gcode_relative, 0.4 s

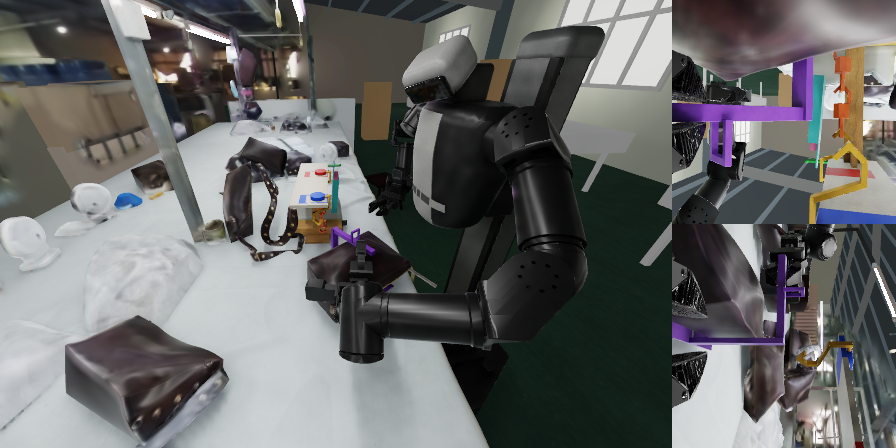R 177 -183 180, 74 67 0, 67 -74 0, 27. L 302 69 217, -26 -97 0, 0 0 100, 14. Camera 482 658 662, -15 -84 -52, -98 18 -1

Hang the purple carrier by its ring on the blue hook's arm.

T1 G91 G1 X0.0 Y0.0 Z0.0 A0.0 B0.0 C0.0 S28.0
T2 G91 G1 X7.7 Y-19.1 Z0.8 A0.0 B0.0 C10.5 S0.0
